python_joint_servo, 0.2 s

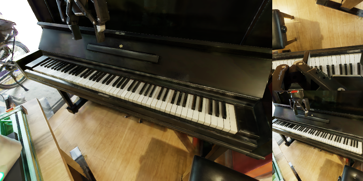R joints -6 -24 0 -139 -9 110 -19, 385 -74 338, -12 -15 -98, -29 95 -11, 89. Camera 268 -412 476, 43 56 -71, 75 -65 -5
arm.servo_j([-0.104, -0.425, 0.004, -2.435, -0.159, 1.919, -0.327])
arm.gripper.move(0.089)

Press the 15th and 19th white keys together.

arm.servo_j([-0.127, -0.068, -0.022, -2.296, -0.093, 2.167, -0.453])
